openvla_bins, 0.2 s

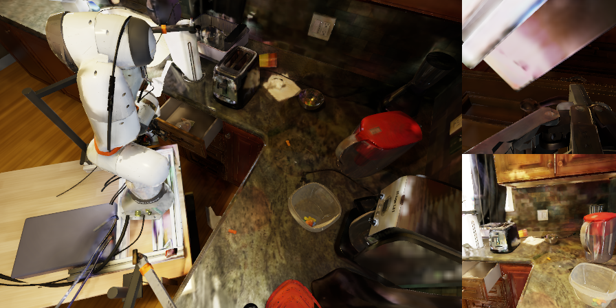R -334 -79 1163, 32 46 83, -82 -30 48, 0. Camera 1067, 0 -52 -85

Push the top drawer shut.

130 134 139 126 130 129 1
